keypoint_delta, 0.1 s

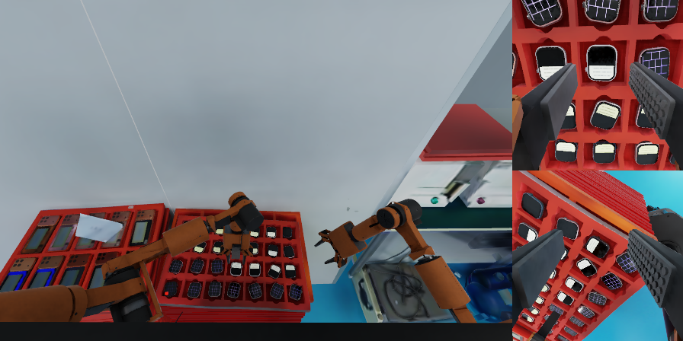R 229 804 375, -25 95 18, 44 28 -85, 54. L -72 856 373, -7 99 -8, -100 -7 1, 45. Base. Camera 926, 0 72 69, 100 0 0

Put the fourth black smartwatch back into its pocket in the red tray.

done
